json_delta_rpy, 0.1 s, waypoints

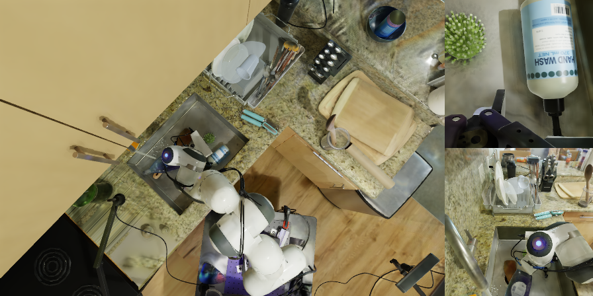R 427 335 115, 12 -40 -91, -73 -65 19, 88. Camera 299 228 1504, 13 2 -99, 12 -99 -1

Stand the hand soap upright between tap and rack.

{"arm": {"position": {"x": -3.4, "y": -4.5, "z": -4.9}, "rotation": {"roll": -1.1, "pitch": 0.2, "yaw": 1.5}}}
